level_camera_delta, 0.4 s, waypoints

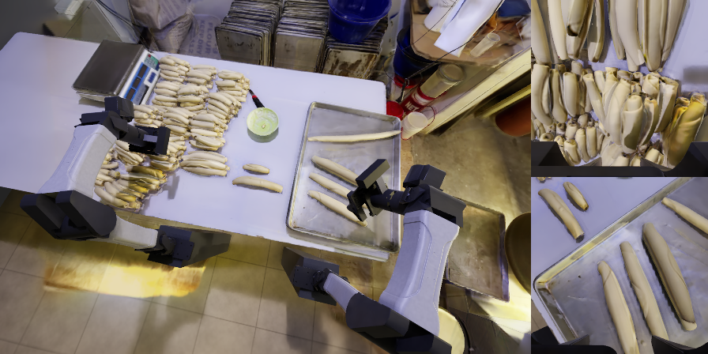R 300 601 111, -35 85 39, 77 2 63, 74. L -473 641 354, 0 96 27, -15 27 -95, 46. Camera 794, -1 95 31, 100 1 0

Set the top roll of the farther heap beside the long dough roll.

R500500500500500500500 L496564501481504499500
